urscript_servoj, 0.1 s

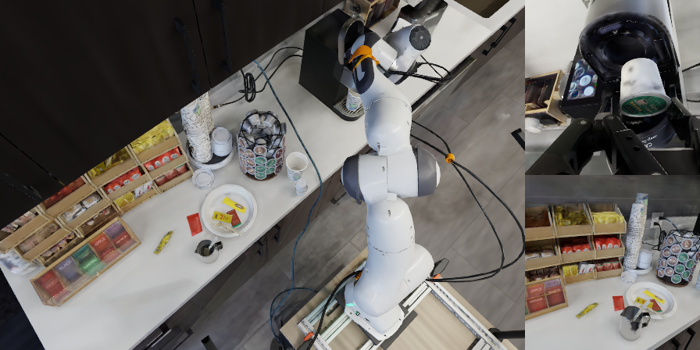R joints -4 27 -49 -89 47 140 -52, 598 -537 384, 53 -30 -79, 37 92 -10, 49. Camera 100 388 1344, 34 -28 -90, -63 -77 0
servoj([-0.0612, 0.4794, -0.8535, -1.5618, 0.8289, 2.4494, -0.9007])
rq_move(113)

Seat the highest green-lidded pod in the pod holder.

servoj([-0.1391, 0.5700, -0.8390, -1.4477, 0.8812, 2.4176, -0.7947])
rq_move(229)
